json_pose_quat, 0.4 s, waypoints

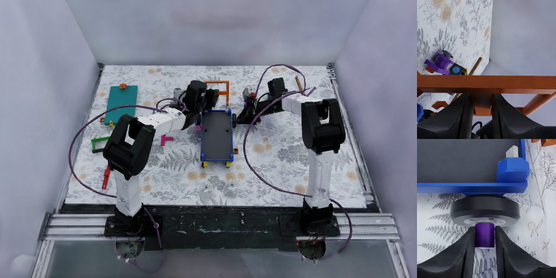R 420 -87 46, 0 93 -38, 100 -1 -1, 17. L 482 17 142, 84 -26 -48, 49 1 87, 14. Camera -194 36 937, 50 1 -86, 0 -100 -1
{"right": {"position": [0.420, -0.087, 0.046], "rotation": [0.396, -0.590, -0.583, -0.393], "gripper": 0.017}, "left": {"position": [0.482, 0.017, 0.142], "rotation": [0.434, 0.651, 0.560, 0.272], "gripper": 0.014}}

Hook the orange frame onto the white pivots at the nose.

{"right": {"position": [0.421, -0.089, 0.042], "rotation": [0.390, -0.600, -0.585, -0.382], "gripper": 0.000}, "left": {"position": [0.479, 0.018, 0.135], "rotation": [0.429, 0.653, 0.563, 0.269], "gripper": 0.000}}
